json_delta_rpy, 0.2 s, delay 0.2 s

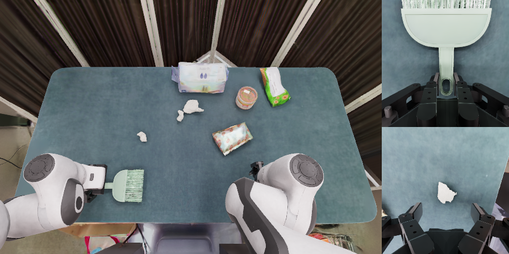R 303 -258 90, 1 2 -100, -99 -12 -1, 75. L 305 315 27, -2 -1 -100, -100 -3 2, 20. Camera 221 -28 833, 38 0 -93, 1 -100 1

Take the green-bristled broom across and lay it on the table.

{"right": {"grip": 0.88}, "left": {"position": {"x": 0.4, "y": 0.1, "z": 0.3}, "grip": 0.00}}
